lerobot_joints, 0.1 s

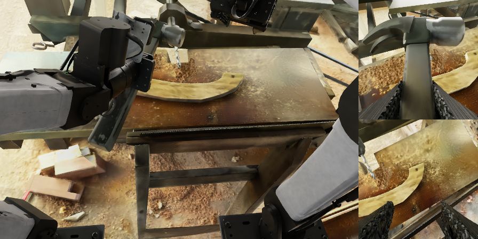R joints 17 92 94 -72 23 43, 355 -178 245, 41 -28 -87, -51 -86 4, 58. L joints -33 77 35 15 -10 0, 350 28 163, 83 -34 -45, -41 -91 -7, 33. Camera -84 1 549, 57 -9 -82, -8 -100 5
{"right_j1.pos": 17.1, "right_j2.pos": 92.3, "right_j3.pos": 94.2, "right_j4.pos": -71.7, "right_j5.pos": 23.0, "right_j6.pos": 42.5, "right_grip.pos": 62, "left_j1.pos": -32.5, "left_j2.pos": 76.7, "left_j3.pos": 35.3, "left_j4.pos": 14.7, "left_j5.pos": -10.0, "left_j6.pos": -0.4, "left_grip.pos": 35}

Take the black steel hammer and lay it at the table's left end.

{"right_j1.pos": 16.5, "right_j2.pos": 90.5, "right_j3.pos": 93.4, "right_j4.pos": -67.9, "right_j5.pos": 23.6, "right_j6.pos": 40.4, "right_grip.pos": 62, "left_j1.pos": -26.6, "left_j2.pos": 75.7, "left_j3.pos": 31.4, "left_j4.pos": 18.5, "left_j5.pos": -4.7, "left_j6.pos": 1.6, "left_grip.pos": 1}
